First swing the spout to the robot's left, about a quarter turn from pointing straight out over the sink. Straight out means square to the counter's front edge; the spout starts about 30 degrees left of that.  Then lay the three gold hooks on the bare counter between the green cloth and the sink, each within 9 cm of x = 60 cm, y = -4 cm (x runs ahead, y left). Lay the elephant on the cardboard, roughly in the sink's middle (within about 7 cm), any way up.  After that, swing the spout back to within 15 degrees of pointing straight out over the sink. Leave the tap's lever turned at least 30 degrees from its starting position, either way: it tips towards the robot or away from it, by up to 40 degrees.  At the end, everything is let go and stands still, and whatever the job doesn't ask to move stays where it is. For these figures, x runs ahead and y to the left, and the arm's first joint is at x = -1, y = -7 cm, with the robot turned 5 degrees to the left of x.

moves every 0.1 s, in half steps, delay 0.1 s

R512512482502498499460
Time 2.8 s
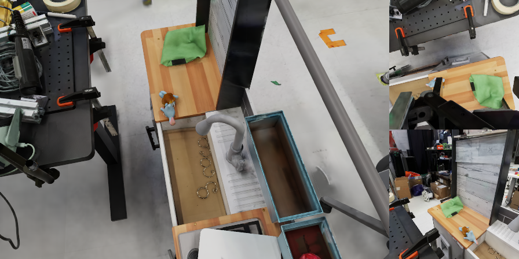C564 R442581410484598489505512599089e348484368

R523524466501498497460
R538538446502496496460
R547548430503494493460
R552552422503492493460
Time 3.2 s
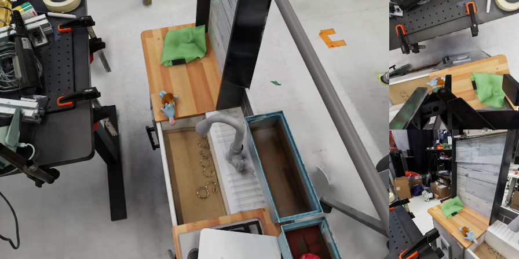C564 R445584406485598490505511599063e349484368

R552552422503490493460
R552552422503490493460
R551550425503490493461
R551550425503490493470
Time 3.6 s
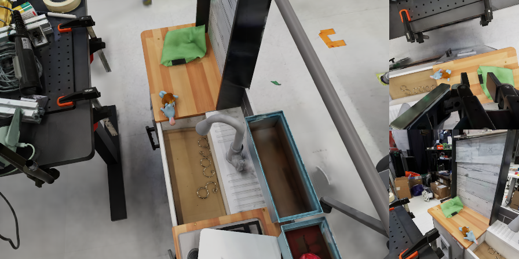C564 R453591395487599492503509600025e353484367

R551550425500490493480
R551550425500490493489
R551550425502490492500
R551550425503492493500
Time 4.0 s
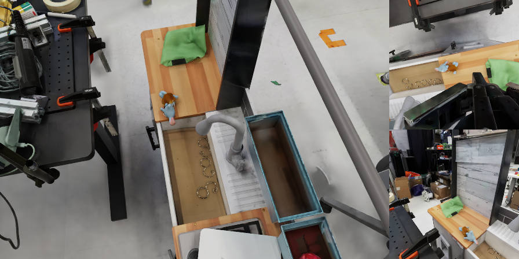C564 R460598385490599492500508600000e359485366

R550550424503492493500
R552550422501490494500
R553550424500490493500
R556550425500490493500
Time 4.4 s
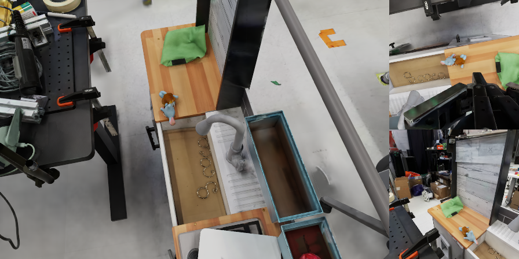C564 R466606374493600494497506600000e365486364

R560548427502490492500
R561546426503490493500
R563546425503490493500
R563548425501490494500
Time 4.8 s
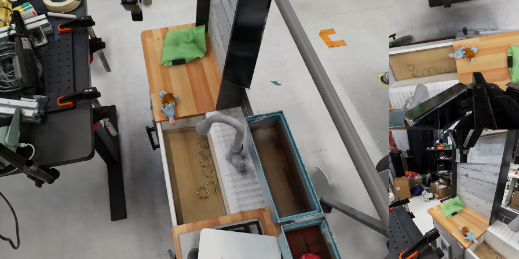C564 R473613363496600495494505600000e372488362

R564548426503492493500
R563548429503492493500
R565548428503492493500
R563548429503492493500
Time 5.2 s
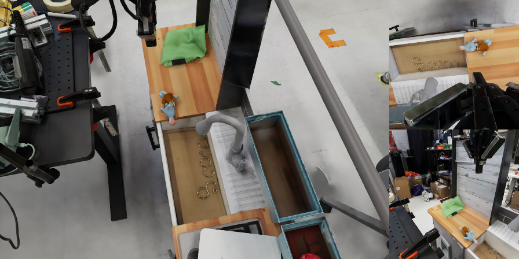C564 R480620352498600496491504600000e380492360

R565550431504492492500
R565550431506492494500
R566550430506492494500
R568550429506492494500
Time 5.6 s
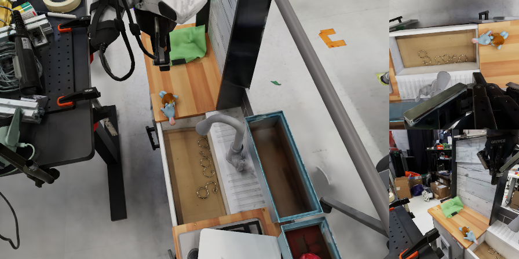C564 R487628342501600497488503599000e388497356

R568550429504492492500
R568550429504492492500
R566550430506492491500
R566550430506492491500
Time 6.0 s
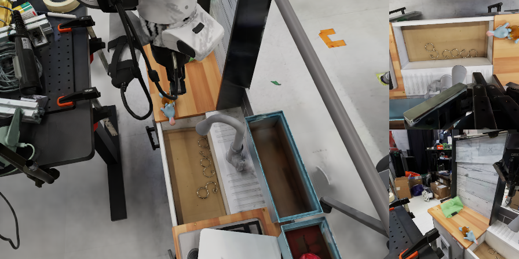C564 R494635331503600498485502599000e396503351

R568550429506492491500
R571556436506492491500
R572560445506492491500
R568568465506494491500
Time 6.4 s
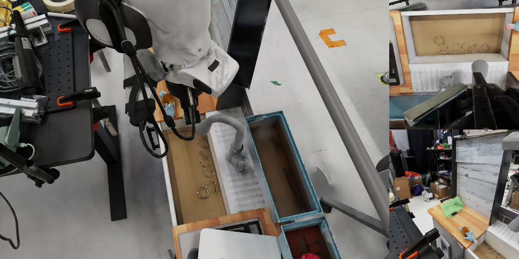C564 R501642321505600500482501598000e403511346

R566574480504496492500
R559574499504496492500
R555572511504496492500
R547548531503498491500
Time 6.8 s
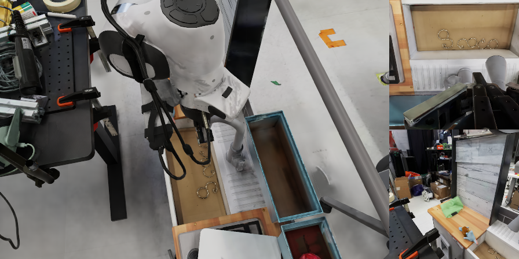C564 R507653318507600501480501598000e409520343

R540526546503498491500
R534508559503500486500
R530496567503500483500
R529494569504502481500
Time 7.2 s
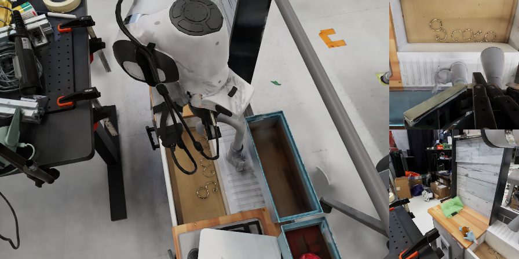C564 R512658324511599502478500598000e412525343

R526496572506504479500
R531494566506504477500
R535494561506504477500
R538494549506504479500
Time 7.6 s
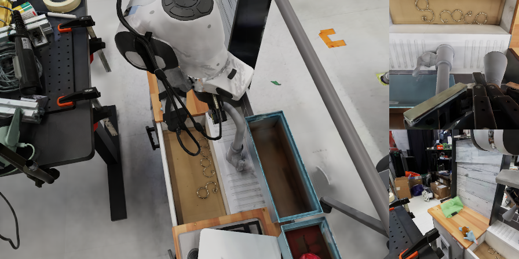C564 R518658334521598505478500598000e413525345

R538496539505504482500
R528498524504504488500
R519498514502504492500
R513498506501504494500
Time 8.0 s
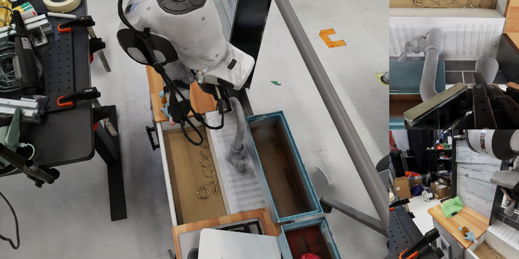C564 R522658340528596507478500598000e413526346

R511496502
R491504497502504499500
R473510492501504502500
R450522483499504506500
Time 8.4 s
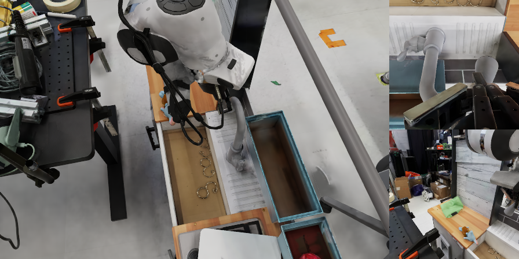C564 R522658340529596507478500598000e414526346

R432530473497502507500
R430538463496502512500
R432542456495500518500
R442546452494500521500
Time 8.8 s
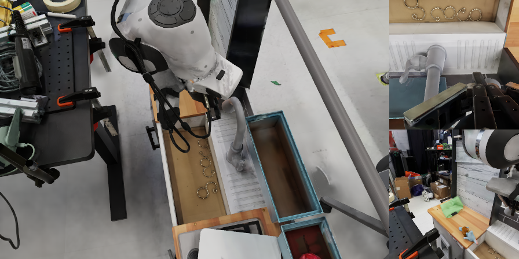C564 R515664337524597506480499598000e413526345

R450548454496498522500
R464540464495496518500
R475536469494496516500
R481532472496496515500
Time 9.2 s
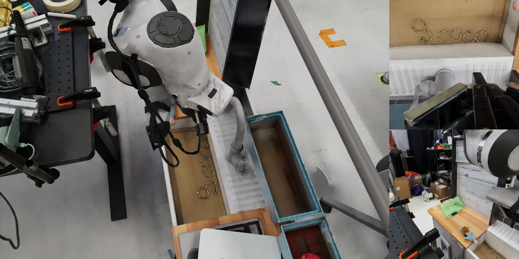C564 R508670331516599504481499598000e414528344

R485528474496496515500
R488524474494496513500
R490520478495496511500
R493514483495496511500
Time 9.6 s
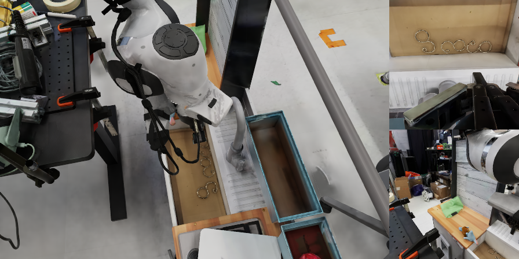C564 R505675328512599504481499598000e415531343

R493514486495496511500
R492512484495496511500
R491514482495496511500
R491514482495498511500
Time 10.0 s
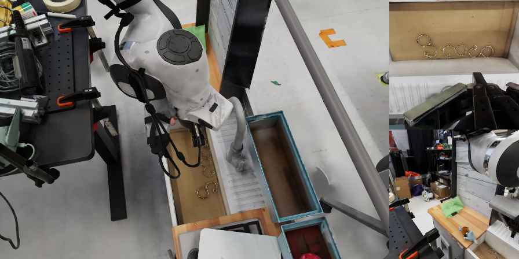C564 R504677327509600503481499598000e416532343

R494510484496498508500
R497506488494498506500
R496502491496498505500
R497500492496498505500
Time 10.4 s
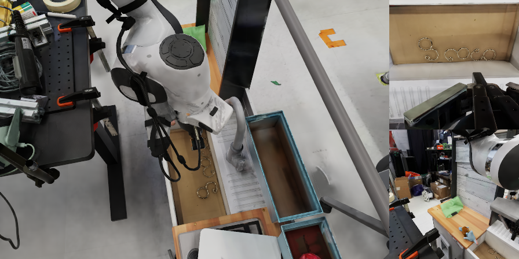C564 R504678326507600503481499598000e417534343

R497500492496498505500
R497500492496498505500
R497500492496498505500
R498500497
